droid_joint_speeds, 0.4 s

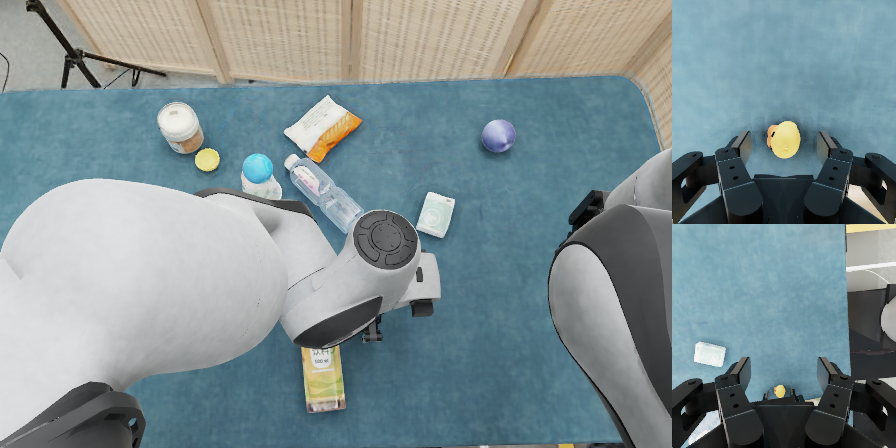R joints 3 -41 -3 -152 -2 111 48, 332 -252 317, -1 0 -100, -100 3 1, 60. L joints -15 17 -22 -145 18 160 -16, 348 -42 33, 0 0 -100, -99 -14 0, 60. Camera 166 -6 836, 38 3 -93, 8 -100 0

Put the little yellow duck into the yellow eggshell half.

[0.00, 0.00, 0.00, 0.00, 0.00, 0.00, 0.00, 0.29, -0.01, 0.00, 0.00, 0.00, 0.00, 0.00, -0.02, 0.82]
